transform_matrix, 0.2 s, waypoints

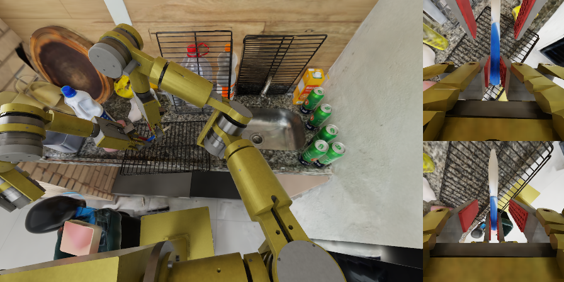R 455 -95 355, -8 14 -99, -88 -48 1, 53. L 432 -54 336, 22 -40 -89, -88 -48 0, 13. Base. Camera 95 -280 916, 46 -4 -88, -14 -99 -2
right matrix: 0.469 -0.879 -0.084 0.455 -0.868 -0.476 0.138 -0.095 -0.161 0.008 -0.987 0.355; gripper: 0.053
left matrix: 0.431 -0.876 0.217 0.432 -0.779 -0.483 -0.401 -0.054 0.456 0.004 -0.890 0.336; gripper: 0.013
base: 0.000 0.000 0.000

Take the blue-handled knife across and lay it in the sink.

right matrix: 0.469 -0.879 -0.084 0.454 -0.868 -0.476 0.138 -0.093 -0.161 0.008 -0.987 0.343; gripper: 0.042
left matrix: 0.434 -0.873 0.222 0.434 -0.778 -0.487 -0.396 -0.052 0.454 -0.001 -0.891 0.335; gripper: 0.007
